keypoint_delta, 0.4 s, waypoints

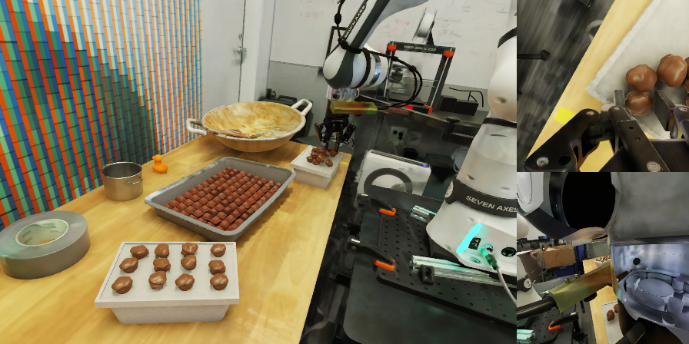R 280 338 930, 3 100 -2, -99 3 -16, 30. Camera 414, 4 43 90, 100 -9 0

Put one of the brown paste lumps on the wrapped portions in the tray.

R503501502487500501500498504
